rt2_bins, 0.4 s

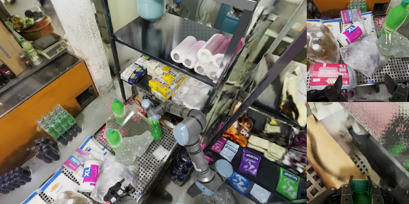R 768 -391 56, 21 -47 -86, -67 -71 22, 31. L 374 313 418, 49 1 -87, -1 -100 -1, 88. Camera 178 274 1341, 38 -45 -81, -76 -65 0

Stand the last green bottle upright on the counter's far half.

0 126 145 186 118 94 154 255 128 128 128 128 128 128 0
